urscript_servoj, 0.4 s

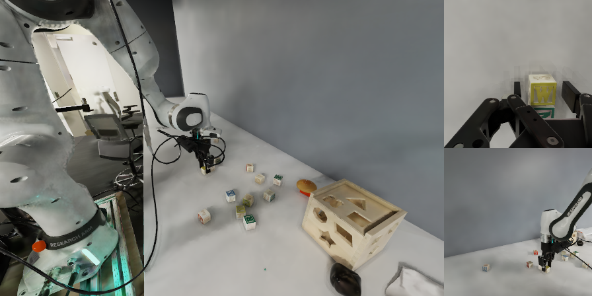R joints -8 7 16 -144 -6 150 14, 459 72 25, -1 0 -100, 0 100 0, 55. Camera 163 -496 450, 52 73 -45, 81 -59 -4
servoj([-0.1316, 0.1203, 0.2762, -2.5053, -0.1100, 2.6155, 0.2437])
rq_move(94)

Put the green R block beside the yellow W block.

servoj([-0.1675, -0.0308, 0.2489, -2.5400, -0.0291, 2.5202, -0.0006])
